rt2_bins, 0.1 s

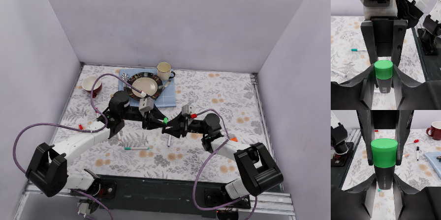R 241 -5 196, 1 100 6, 100 -1 -3, 25. L 243 -4 247, 0 -100 -8, -100 0 3, 26. Camera -132 -20 943, 53 2 -85, 7 -100 1

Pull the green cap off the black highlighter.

0 126 127 115 121 142 130 255 129 127 143 120 114 127 255
